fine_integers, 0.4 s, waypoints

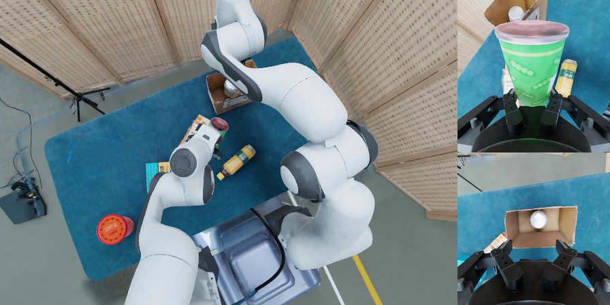R 690 -269 260, -5 3 -100, -15 -99 -3, 85. L 464 -62 215, 26 -26 -93, -85 -52 -10, 58. Camera 251 -37 1101, 17 -9 -98, -45 -89 0
68965,-26940,26044,-31016,2376,807,8481,46414,-6172,21532,26053,-14816,5527,5793

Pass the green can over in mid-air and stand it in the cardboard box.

67637,-24420,32914,-30022,3052,2180,8478,53410,-9241,23393,25202,-12847,7495,1804
